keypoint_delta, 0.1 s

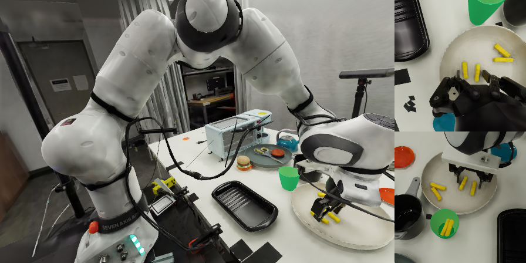R 346 481 394, -8 97 22, 96 1 29, 70. Camera 504, -5 32 95, 99 16 0

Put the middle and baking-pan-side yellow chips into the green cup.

R500501499498499500506498503
